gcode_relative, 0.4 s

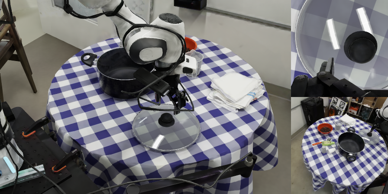R 531 -197 98, 0 0 -100, 1 100 0, 84. Camera -136 -839 884, 52 59 -62, 75 -66 0

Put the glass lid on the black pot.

G91 G1 X-0.5 Y1.0 Z-30.8
